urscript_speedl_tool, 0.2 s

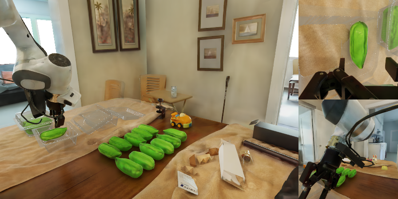R -436 311 800, -39 81 43, -54 -58 61, 70. Camera 435, 0 27 96, 100 2 0

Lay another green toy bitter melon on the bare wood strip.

speedl(in_tool([-0.005, 0.008, 0.126, 0.00, -0.01, 0.03]), a=5)
rq_move(76)
